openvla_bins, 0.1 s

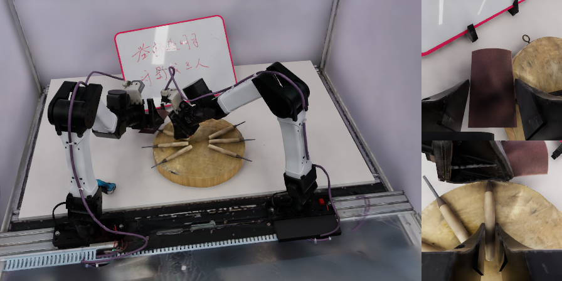R -112 -23 1439, -69 24 68, 42 -63 66, 15. L -200 -73 1483, 50 -28 82, 86 6 -50, 66. Camera 1041, 0 -72 -69

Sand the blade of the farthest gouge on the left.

128 128 128 128 128 128 0 124 134 121 125 127 130 139
